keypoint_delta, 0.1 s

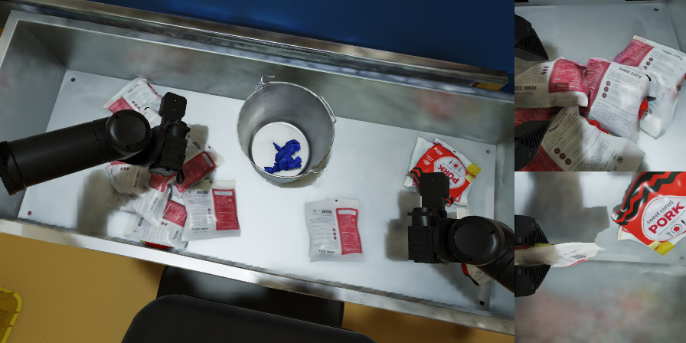R 476 846 45, 68 73 -3, 73 -68 -8, 18. L -273 890 256, -51 86 10, 85 52 -13, 74. Camera 991, 0 97 24, 100 0 0

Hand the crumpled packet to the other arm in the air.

R504511495519483498492507502 L498509500494502499491491501
